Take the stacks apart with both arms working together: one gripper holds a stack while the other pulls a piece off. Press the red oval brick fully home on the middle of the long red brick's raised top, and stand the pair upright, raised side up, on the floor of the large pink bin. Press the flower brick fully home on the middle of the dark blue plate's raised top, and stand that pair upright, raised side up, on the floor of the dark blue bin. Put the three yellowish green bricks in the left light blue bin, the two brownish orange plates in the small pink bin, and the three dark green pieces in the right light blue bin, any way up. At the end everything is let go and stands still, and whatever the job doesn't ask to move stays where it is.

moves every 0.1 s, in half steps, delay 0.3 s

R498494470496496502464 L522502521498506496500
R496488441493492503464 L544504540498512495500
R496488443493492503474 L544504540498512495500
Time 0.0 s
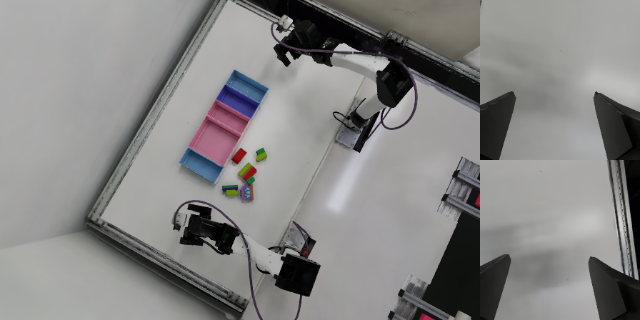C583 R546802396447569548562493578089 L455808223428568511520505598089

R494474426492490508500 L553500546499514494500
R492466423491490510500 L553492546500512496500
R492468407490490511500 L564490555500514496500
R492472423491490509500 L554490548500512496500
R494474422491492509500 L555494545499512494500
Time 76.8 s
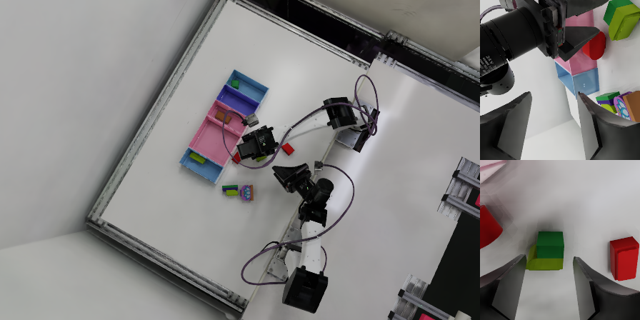C583 R523822297489596525589498546054 L535793274447538575520592467053

L509526511495512509500
L509524509495512509500
L511520510496512506500
L510516507499510503500
L509514505498508501500
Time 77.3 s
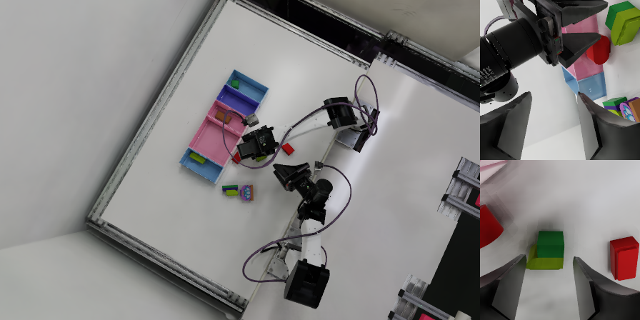C583 R523822297489596525589498546054 L536795276447535577512593466053

L508512503500506500500
L507512501497506499500
L507514501497506499500
L504514500497506499500
L504512500
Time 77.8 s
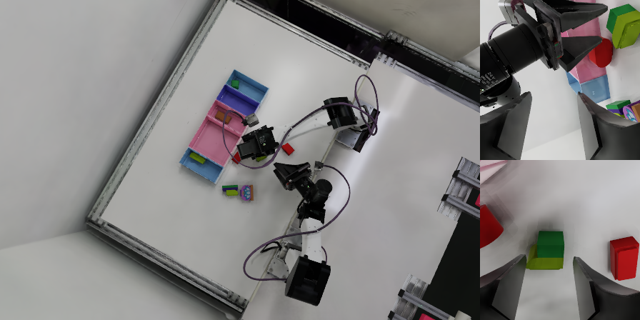C583 R523822297489596525589498546054 L537795277448533579508594466053

L503510501
L503504501
hold
hold
hold
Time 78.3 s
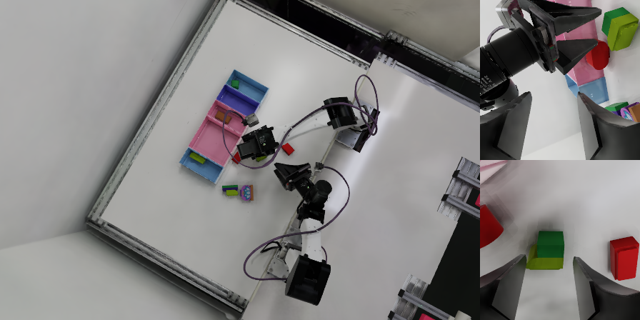C583 R523822297489596525589498546054 L537797277450534580508593465053

hold
R498512501499502503500
R499524503500506504500
R499534507500506504500
R501542508499506503500
R501540508
R499536507499504503500
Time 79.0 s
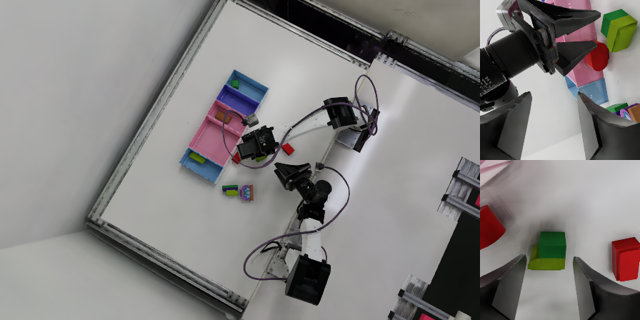C583 R522823297488596525589500545054 L537797277451535580508593465053

R501530506
R501532508
R502534510
R503538512
R506538513
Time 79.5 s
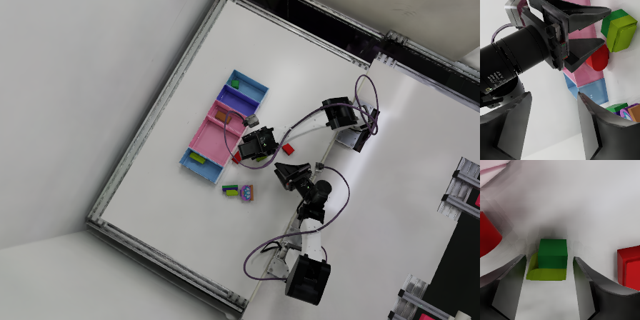C583 R522826297486596524589502545054 L537797277451535580508593465053

R508534512502504495500
R507532510502504495500
R509532509502504495500
R509532509502504495500
R510532509502504495500
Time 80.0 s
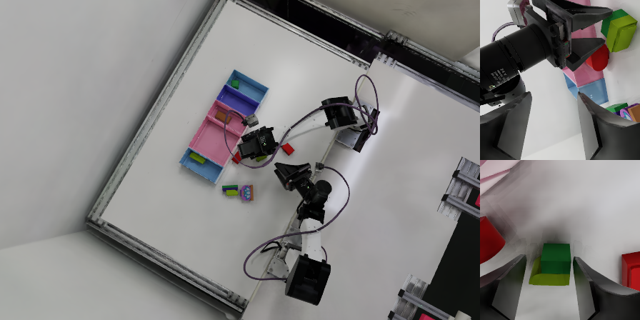C583 R521827297484596524590504544054 L537797277451535580508593465053

R510530509502502495500
R510526507502502495500
R506520504
R503516503
R504508500
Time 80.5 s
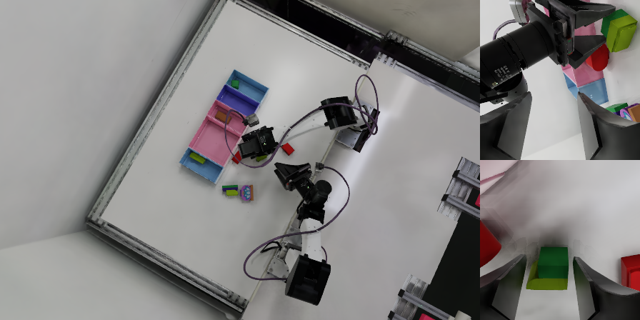C583 R521828298485596524590503543054 L537797277451535580508593465053

R503502501
hold
hold
R500498500500500500466
R500498500500500500466
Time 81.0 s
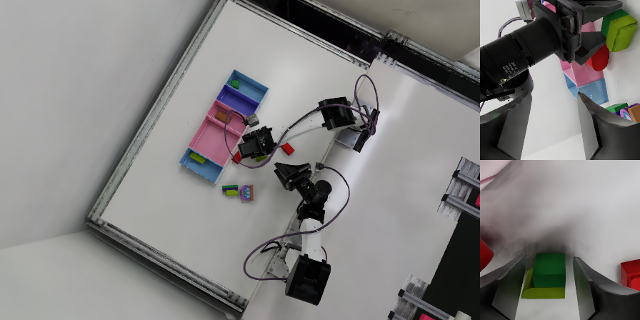C583 R522831299487596525590501543054 L537797277451535580508593465053

R500498500500500500476
R502498499499500498491
R500498500499500498491
R500498500499500498491
hold
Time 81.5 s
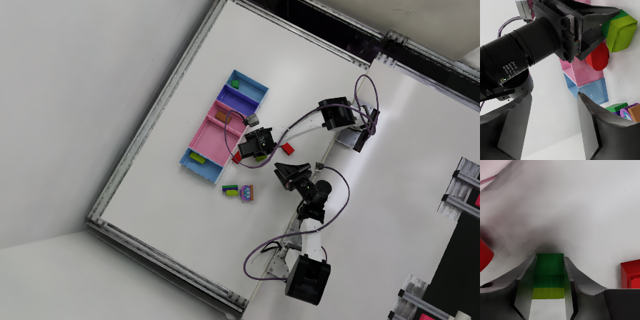C583 R522831299487596525590501543031 L537797277451534580508593465053

hold
R497474499496498500490
R495450498493498499490
R491426500481494496490 L492506512
R487410499466488493490 L485510524
R487406501454484490490 L474518544
R496408500450480487490 L470520559
R502426490458480488490 L480506559505504498500
R511442480465480489490 L490490566511506495500
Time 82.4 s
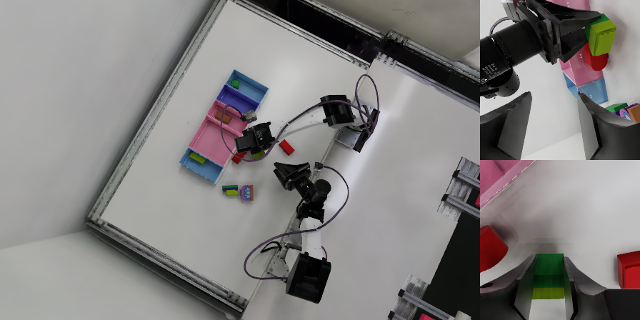C583 R519823301489598516591503542031 L535800278449536578507592462053

R517462475471480489490 L496476570515508495500
R515472476474482490490 L493478569515508495500
R508476479476484491490 L491484559514506496500
R504478485480488494490 L496484550512506497500
R502482486483492497490 L500480548514506496500
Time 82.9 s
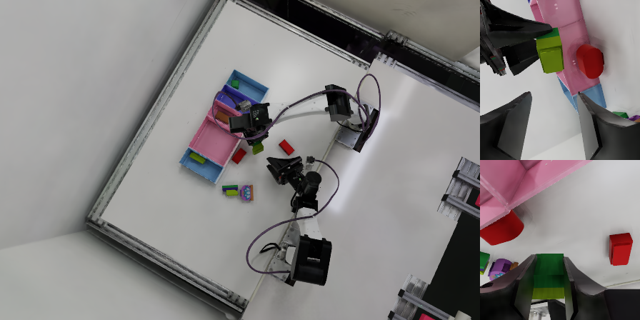C583 R518812303494600498588506546031 L530805284448538576507591460053

R506486484488492499490 L499478547514506496500
R506488484491492500490 L496480545512506497500
R502490486492492501490 L496482545511504495500
R502490484492494501490 L496482545510506498500
R501490487492494501490 L501480541512506497500
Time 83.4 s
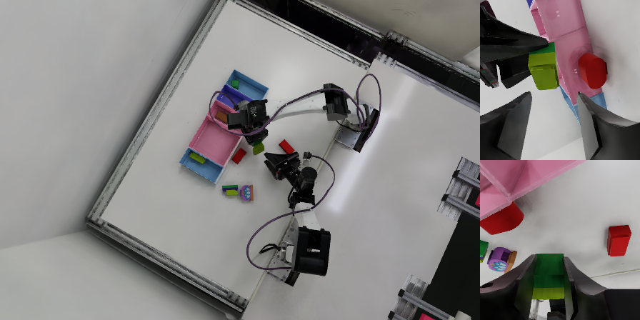C583 R518811303497600492588507548031 L528806288449538577507591460053

R500490489495496502490 L502478534510504498500
R499492492 L505478531510504498500
R498494496 L504476529510504498500
R497496499 L506478528509504496500
R498496501 L505480526509504496500
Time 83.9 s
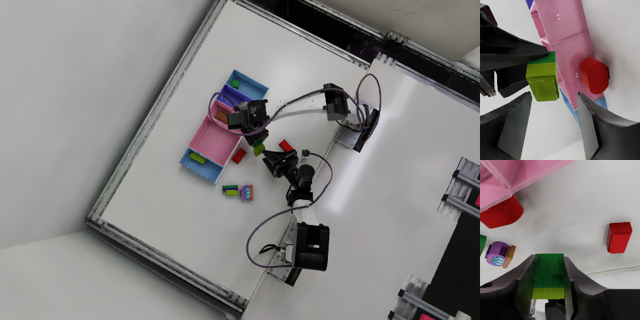C583 R518810301497599489586508550031 L527807290449538577508591460053

R498496501 L504482524507504497500
R498496501 L502490514505502498500
R499496503 L501498506
R499496503
R500496500
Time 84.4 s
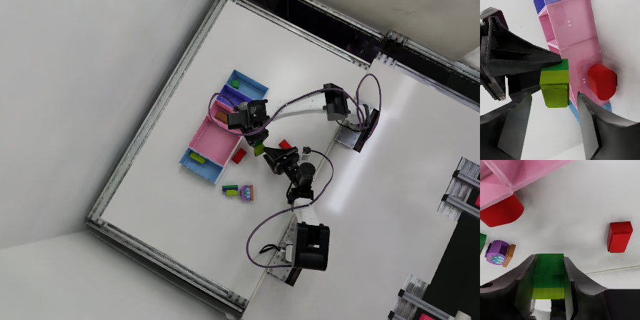C583 R518810301497599489586508550031 L528804293450536579508593463053

R500496500
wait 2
L493500499502498499500
L486502498504496498500
R500496500 L480504500504494498500
L480508500504494498500
L484510503503494497500
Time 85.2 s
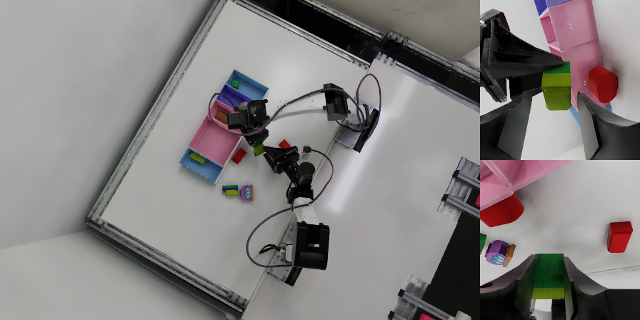C583 R518810301497599489586508550031 L527804294450535579509593465053

L490504502
L491502509
L491502510
L494504511
L498504505
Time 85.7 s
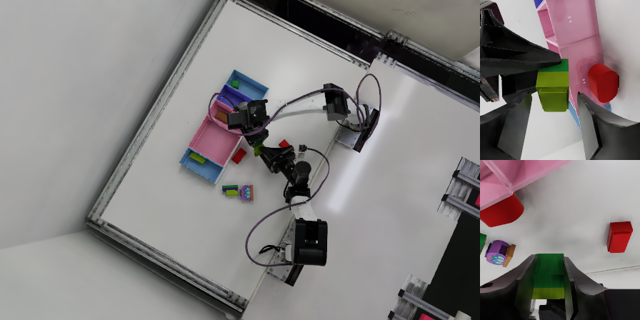C583 R518810301497599489586508550031 L524805294447534578510593466053

hold
hold
hold
hold
hold
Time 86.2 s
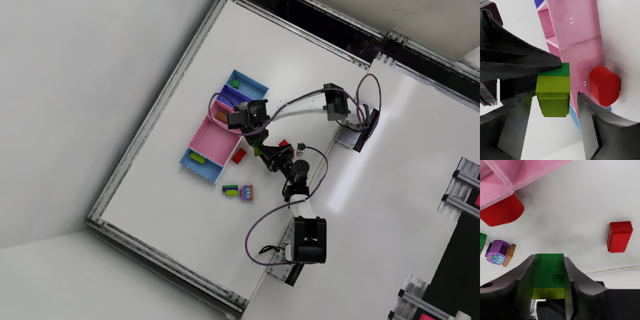C583 R518810301497599489586508550031 L523805295447534578510594466053

hold
L500500500502500499468
L500500500502500499468
L500500500500500500477
L500502500500500500490
L500502500500500500490
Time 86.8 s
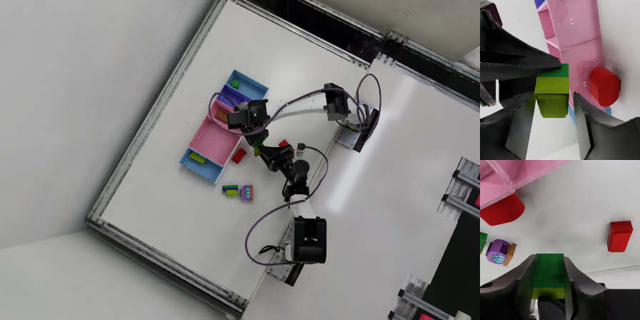C583 R518810301497599489586509550031 L523805295448534578511594467038

L500502500500500500490
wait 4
L506498489
L511494480
L516490471
L521488462
L522486455
R493502503 L523484453
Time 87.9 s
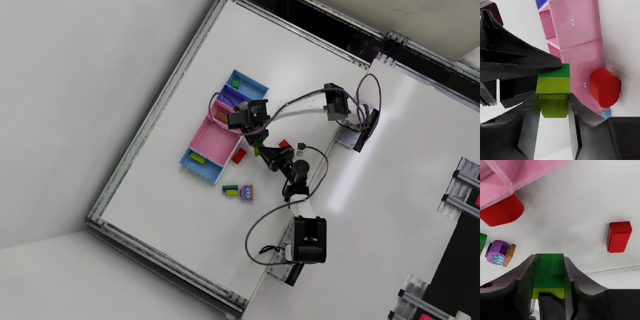C583 R518810301497599489586508550031 L523805295448533578511594468031

R488504508504502505490 L512482449494498496490
R490502507 L499486444489496490490
R492488532508510503490 L471494439481492476490
R492472556515518504490 L451504439473492464490
R492460580519526504490 L442518443469494459490
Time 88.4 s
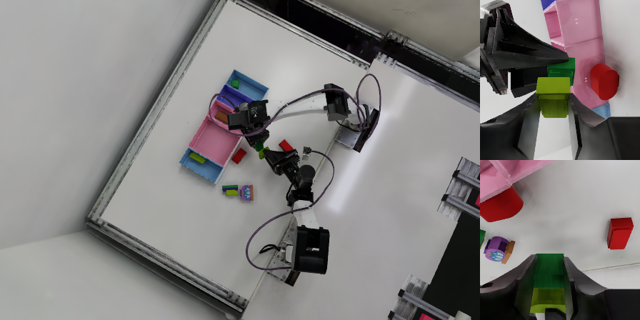C583 R519809300498599488586508550031 L527801291450532580513595470031

R493452593522532505490 L447518456468496457490
R499452590522532505490 L467518464471502458490
R503462591523532503490 L474520466471504458490
R506472592524532500490 L473514464472504458490
R505480585523530498490 L476510465476504460490
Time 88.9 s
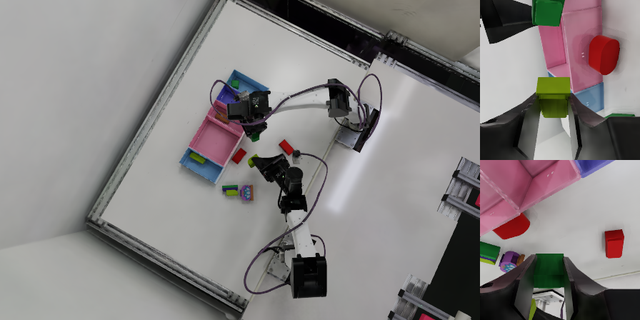C583 R515804313490600498591510539031 L515797283453549573535587464031

R506488592524532500490 L476504465477504458490
R505490594525534502490 L477504464478504455490
R504492588523532503490 L483504466479504457490
R501498591525532502490 L483508466477504458490
R498504595526532504490 L486520464473506455490
